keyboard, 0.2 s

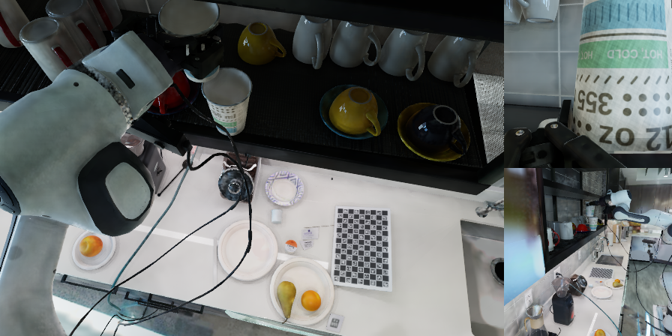R -86 326 422, 43 21 88, -90 0 44, 83. Camera 1199, -1 88 47, 100 1 0

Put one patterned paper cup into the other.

> d16 s8 e1
